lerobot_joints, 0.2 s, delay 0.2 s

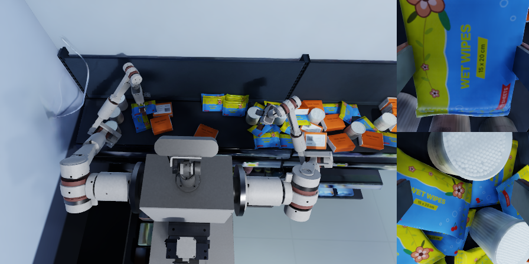R joints 141 -59 -107 -117 44 127 -34, 465 -355 97, 45 -2 -89, 82 -37 42, 78. L joints -133 -80 128 -106 -43 130 20, 509 281 88, 0 -1 -100, -97 -25 0, 72. Camera -198 -33 1171, 47 1 -88, 3 -100 0
{"right_j1.pos": 141.5, "right_j2.pos": -58.5, "right_j3.pos": -106.7, "right_j4.pos": -117.3, "right_j5.pos": 43.9, "right_j6.pos": 126.9, "right_j7.pos": -34.5, "right_grip.pos": 100, "left_j1.pos": -133.0, "left_j2.pos": -80.2, "left_j3.pos": 127.7, "left_j4.pos": -106.5, "left_j5.pos": -42.6, "left_j6.pos": 130.1, "left_j7.pos": 20.0, "left_grip.pos": 93}

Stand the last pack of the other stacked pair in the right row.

{"right_j1.pos": 145.7, "right_j2.pos": -57.2, "right_j3.pos": -98.8, "right_j4.pos": -112.1, "right_j5.pos": 49.6, "right_j6.pos": 136.5, "right_j7.pos": -32.5, "right_grip.pos": 100, "left_j1.pos": -133.0, "left_j2.pos": -80.2, "left_j3.pos": 127.7, "left_j4.pos": -106.5, "left_j5.pos": -42.6, "left_j6.pos": 130.1, "left_j7.pos": 20.0, "left_grip.pos": 80}
